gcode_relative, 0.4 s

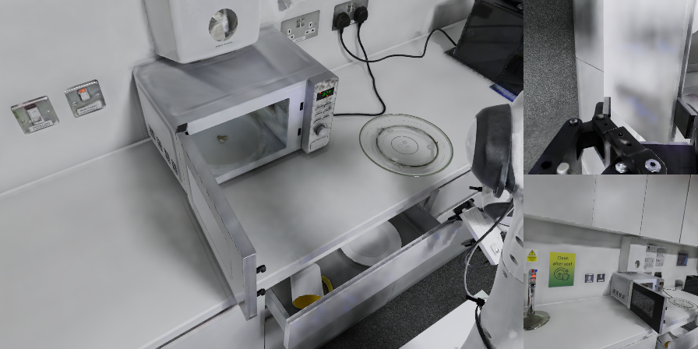R 298 -339 -78, 45 2 -89, 89 2 45, 63. Camera -6 468 869, 58 -35 -73, -52 -86 0

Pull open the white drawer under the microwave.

G91 G1 X-46.0 Y-0.9 Z3.2 A0.0 B3.9 C0.2 S61.7
